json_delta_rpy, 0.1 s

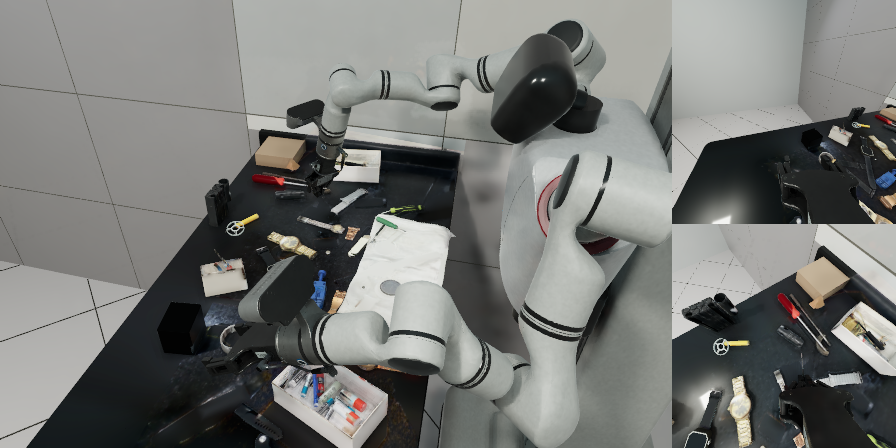R 486 -281 68, 25 -17 -95, -56 -83 0, 6. L 432 332 216, 80 -21 -56, -26 -97 0, 63. Camera 154 758 804, 21 -76 -61, -97 -26 -1

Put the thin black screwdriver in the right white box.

{"right": {"position": {"x": -0.4, "y": -2.0, "z": -0.1}, "grip": 0.00}}
